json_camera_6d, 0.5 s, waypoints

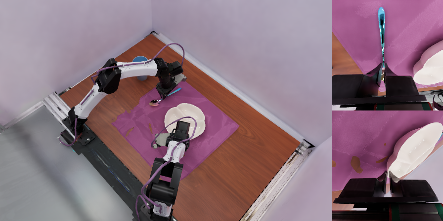R 94 142 1258, 2 2 100, 0 -100 3, 6. L -12 -77 1405, 16 43 89, 58 69 -43, 5. Camera 1192, 0 -51 -86
{"right": {"position": [0.094, 0.142, 1.258], "rotation": [-1.000, 0.002, 0.023, -0.001, -1.000, 0.025], "gripper": 0.006}, "left": {"position": [-0.012, -0.077, 1.405], "rotation": [0.795, -0.590, 0.139, 0.584, 0.686, -0.434], "gripper": 0.005}}

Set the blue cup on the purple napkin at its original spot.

{"right": {"position": [0.093, 0.140, 1.262], "rotation": [-1.000, 0.016, 0.014, -0.016, -0.999, 0.035], "gripper": 0.033}, "left": {"position": [-0.014, -0.075, 1.408], "rotation": [0.809, -0.572, 0.137, 0.570, 0.705, -0.422], "gripper": 0.026}}
